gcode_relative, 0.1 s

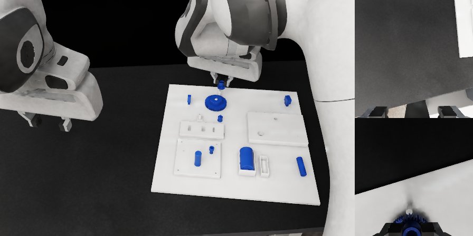R 646 -188 67, 0 0 -100, -45 -89 0, 15. L 332 191 257, 0 0 -100, -26 -97 0, 43. Camera -121 3 710, 70 -6 -71, -8 -100 0

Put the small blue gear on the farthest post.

T1 G91 G1 X0.0 Y0.0 Z0.0 A0.0 B0.0 C0.0 S0.0
T2 G91 G1 X0.0 Y0.0 Z0.0 A0.0 B0.0 C0.0 S43.3
